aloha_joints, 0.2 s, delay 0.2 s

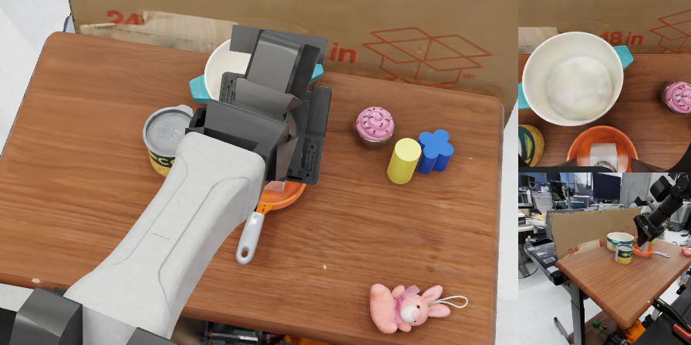R joints -6 130 107 -31 -6 -9, 547 -49 54, 59 4 -80, 9 -100 1, 62. Camera 158 -144 798, 44 12 -89, 27 -96 0
[-0.108, 2.276, 1.874, -0.539, -0.105, -0.164, 0.84]

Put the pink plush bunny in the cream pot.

[-0.113, 2.147, 1.875, -0.586, -0.110, -0.164, 1.00]
